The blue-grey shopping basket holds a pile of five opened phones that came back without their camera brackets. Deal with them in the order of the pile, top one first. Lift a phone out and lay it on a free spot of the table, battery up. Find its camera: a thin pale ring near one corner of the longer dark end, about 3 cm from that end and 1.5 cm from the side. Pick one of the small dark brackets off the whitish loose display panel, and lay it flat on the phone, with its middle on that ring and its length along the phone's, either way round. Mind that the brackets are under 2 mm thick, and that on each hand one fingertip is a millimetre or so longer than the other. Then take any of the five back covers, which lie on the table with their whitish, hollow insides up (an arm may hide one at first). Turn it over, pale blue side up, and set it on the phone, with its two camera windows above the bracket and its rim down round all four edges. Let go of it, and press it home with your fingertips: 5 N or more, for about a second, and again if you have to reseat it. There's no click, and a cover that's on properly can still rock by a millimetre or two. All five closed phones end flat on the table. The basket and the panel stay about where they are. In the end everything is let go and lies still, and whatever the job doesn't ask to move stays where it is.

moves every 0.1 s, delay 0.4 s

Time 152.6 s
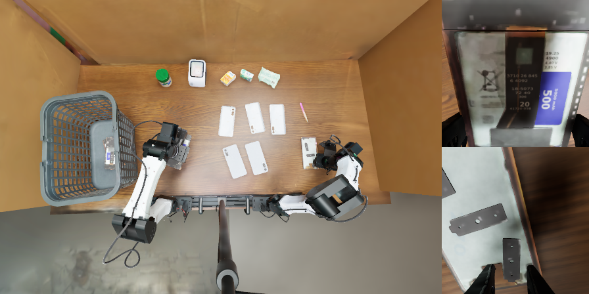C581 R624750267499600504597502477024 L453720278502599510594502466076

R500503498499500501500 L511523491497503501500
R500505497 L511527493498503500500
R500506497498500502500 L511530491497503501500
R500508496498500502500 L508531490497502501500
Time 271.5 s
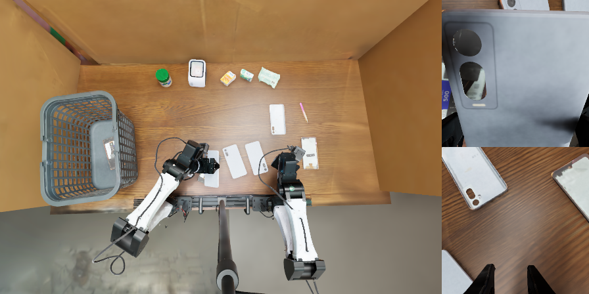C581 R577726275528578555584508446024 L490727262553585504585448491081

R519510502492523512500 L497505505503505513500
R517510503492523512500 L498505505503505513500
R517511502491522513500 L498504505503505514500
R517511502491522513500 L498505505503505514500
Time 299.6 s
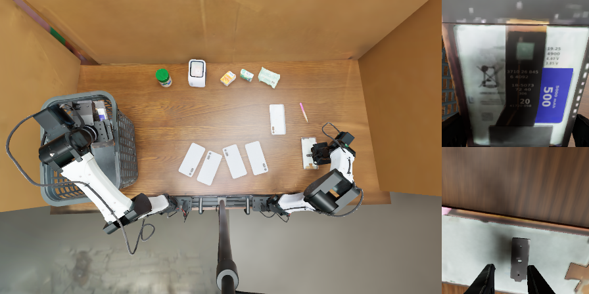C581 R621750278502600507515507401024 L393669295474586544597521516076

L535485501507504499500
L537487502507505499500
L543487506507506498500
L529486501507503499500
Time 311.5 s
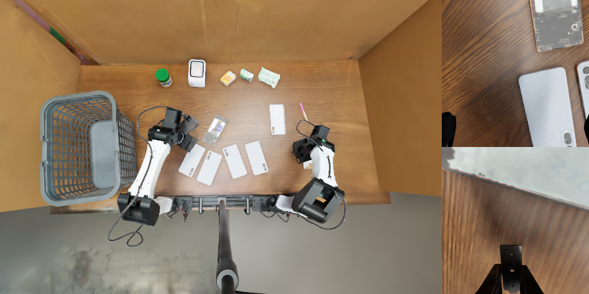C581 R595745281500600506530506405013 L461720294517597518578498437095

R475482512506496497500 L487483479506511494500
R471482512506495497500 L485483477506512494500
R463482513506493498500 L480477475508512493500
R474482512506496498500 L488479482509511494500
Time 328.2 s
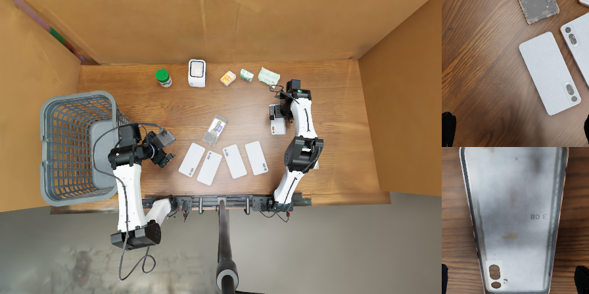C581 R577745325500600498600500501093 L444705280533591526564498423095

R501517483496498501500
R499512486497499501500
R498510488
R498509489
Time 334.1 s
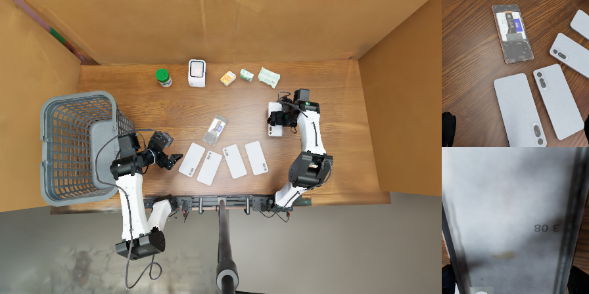C581 R568735316472595511596528501081 L453703279558572538572477434095

R466479477507497522500 L520490494498500481500
R464479476509496523500 L522490495499501480500
R469482477507496520500 L519492494498501483500
R466479475507495521500 L522492492497503482500
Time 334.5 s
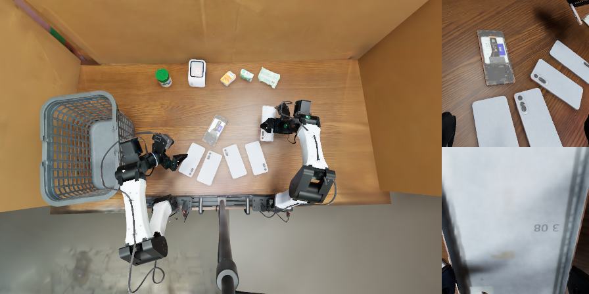C581 R556729308449584520586551506081 L459701279569558543569465437095

R463479474509494521500 L523491493498504481500
R466481474507495519500 L521493492497504483500
R463479471507493520500 L522492490495505482500
R462479469507492521500 L523492491495506482500
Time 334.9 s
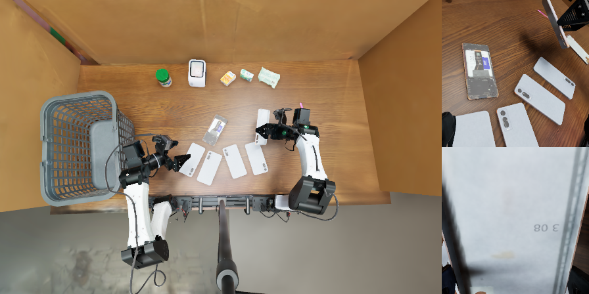C581 R549724303435572526576564514081 L463699278576547545564457437095

R465482470505492519500 L521493491494506484500
R464480469504491520500 L521494489491507484500
R463479468505490520500 L522494490492508484500
R467482468503490518500 L520495490492508485500
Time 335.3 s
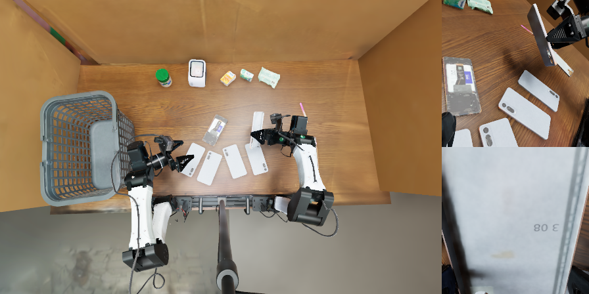C581 R540719298424558530565572525081 L468697278583534545556451433095

R467482466501489518500 L520496488489509486500
R465482465501487517500 L521496488488511486500
R469485465500488515500 L519496490489510488500
R469484464499487515500 L519499490486511488500
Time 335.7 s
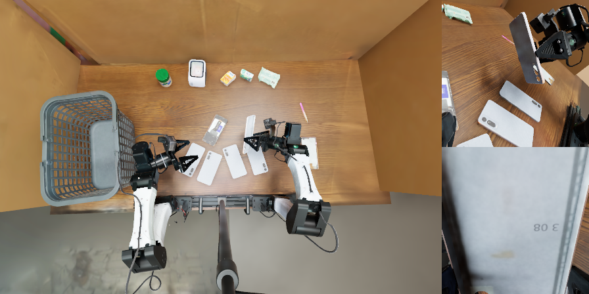C581 R530713292414543529551577539081 L473695277589523540546445430095

R469485463499486515500 L520500490485512489500
R472488464496486513500 L517501490485511490500
R473490463493485512500 L517502490484512491500
R475491465493485510500 L516502491484512493500
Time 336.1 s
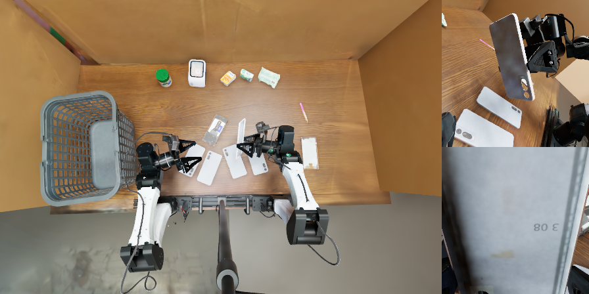C581 R521707286407528522536578551081 L479692276594513532533439428095

R476493465493485509500 L516503491484512494500
R485498472492489506500 L511503493488508495500
R488500475491490504500 L509503493489507496500
R489502477492491503500 L508505494487507497500
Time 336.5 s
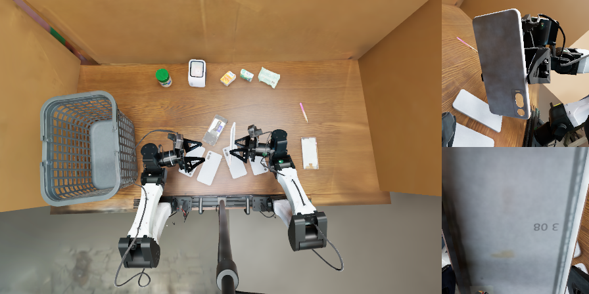C581 R511701279402515511519576562081 L484690274598506521520433429095

R489502478494490503500 L508505495488507498500
R491505479492491502500 L508504495490506499500
R492507482492492502500 L507502496493506499500
R493508483493493501500 L506501497495505499500
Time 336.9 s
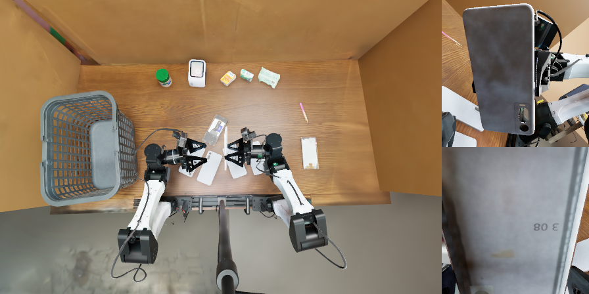C581 R505697274400508501507577564081 L487690273599502514511427432095

R494509483492494500500 L506500498496505498500
R494508483494494500500 L506499497496505498500
R495508485495494501500 L506503497493505499500
R497510487494495500500 L505506496492504500500
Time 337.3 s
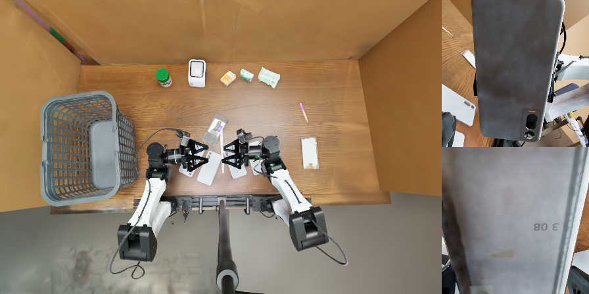C581 R502694271400504494499576565081 L488690272600502509507422438095

R499512488492496499500 L504505497495503500500
R500511489494497499500 L503504497496502500500
R500511489495497499500 L503504498497502500500
R500511490495497499500 L503504498497502500500
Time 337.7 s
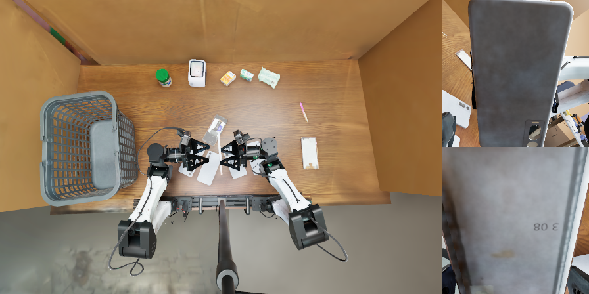C581 R500693269400502491495576565081 L489689273600500506504422437095

R500511490495497499500 L502503498
R500508492497498499500 L501502499
R500504495
R500502497
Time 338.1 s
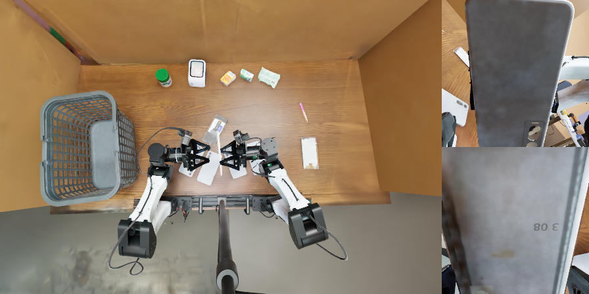C581 R500694268401502490495577563081 L490690272600500505503421439095

hold
hold
hold
hold
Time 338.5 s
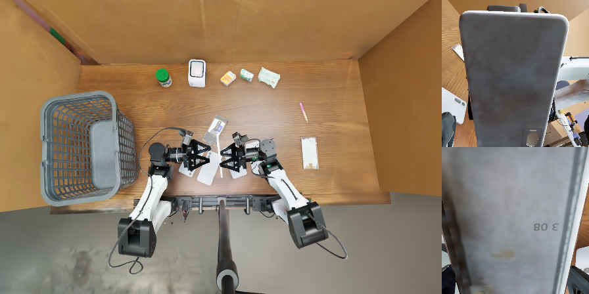C581 R499696266401502488494580560081 L490690272600501504503420441095

L502500500
L504500500
L508501501501498501500
L512502502501497501500
L514501505502495501500
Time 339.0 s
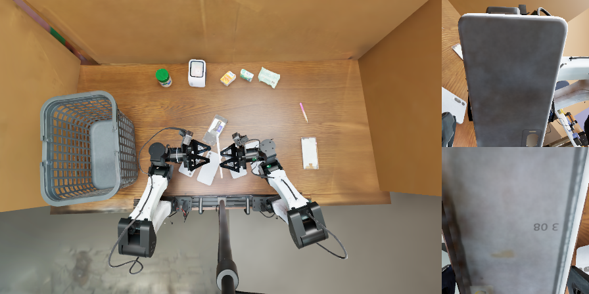C581 R499696266401503487494580560081 L490690272600501504503420441095

L512500507503494501500
L510500508503493501500
L505500508503494501500
L505500508503494501500
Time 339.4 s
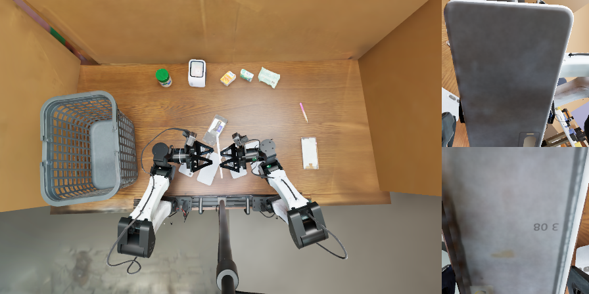C581 R499696266401503487494579560081 L494691270600501501501419442095

L506500507503494501500
L508500506503495501500
L507500507503494501500
L504500507503495501500
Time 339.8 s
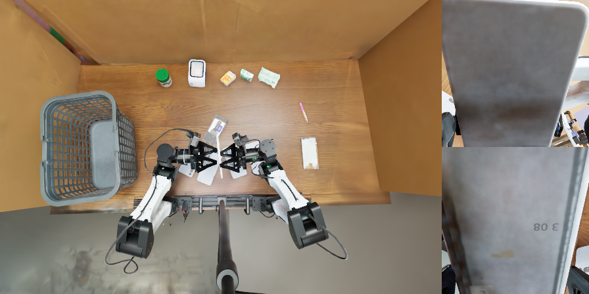C581 R499696266401503487494579561081 L497691270600502503503419441095

L502499507503495501500
L500499507503496501500
L500499506503496500500
L499498505503497500500
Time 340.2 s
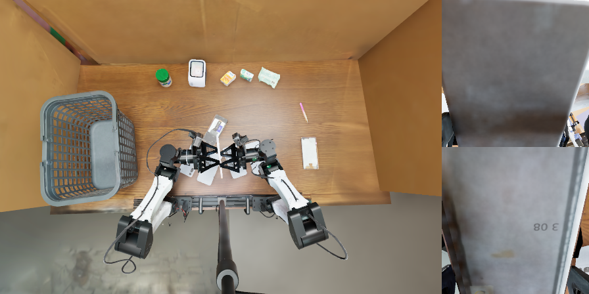C581 R499696266401502487494579561081 L500691270600502504504419441095

L499499505502497500500
L500499504
L500499503
L500499502
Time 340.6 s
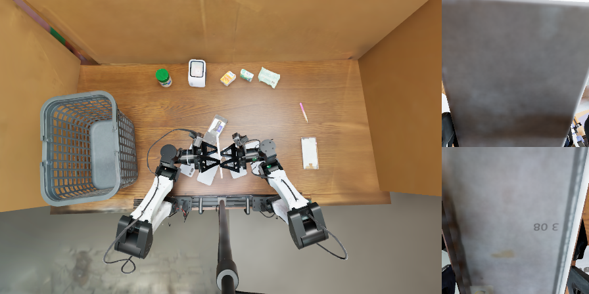C581 R499696266401502487494579561081 L500691271600503506505420441095

hold
hold
hold
L500499500500500500495
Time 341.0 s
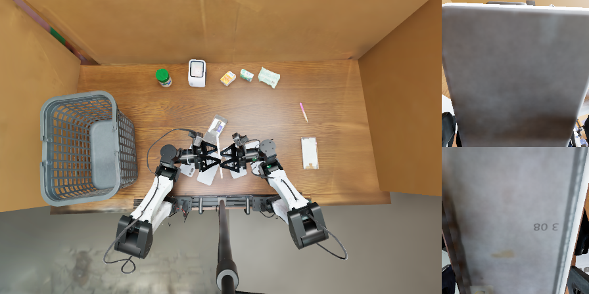C581 R499696266401502487494579561081 L500691272600503508507420440095

L500499500500500500495
L500499500500500500492
L500499500501500500492
L500499500500500500492
L500499500500500500492
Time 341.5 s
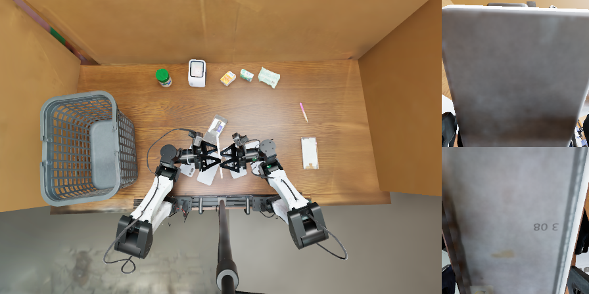C581 R499696266401502487494579561081 L500691272600503508507420440092

L500498500501500500492
L500498500501500500495
L500498500501500500495
L500498500501500500506
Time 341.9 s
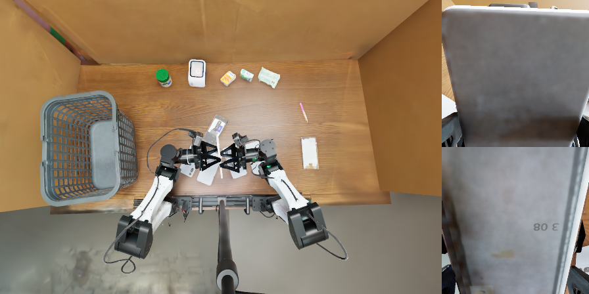C581 R499696266401502487494579561081 L500692272600503509507420440082

hold
hold
hold
hold
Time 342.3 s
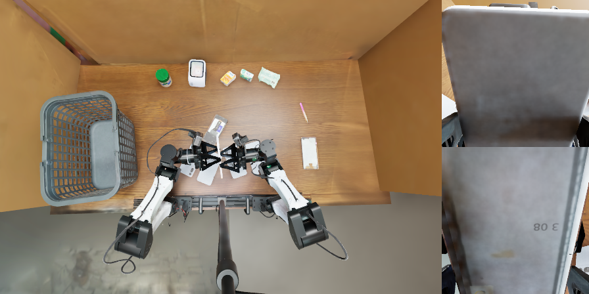C581 R499696266401502487494579561081 L500692272600503509508420440081

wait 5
R500500501499500500514
R500500501499500500514
R500500501499500500508
hold
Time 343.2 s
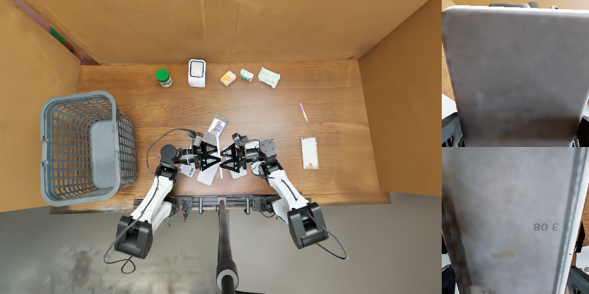C581 R499696266401502487494579561081 L500692272600503509508420440081

hold
hold
R504500501500501500500
R508499502501503500500
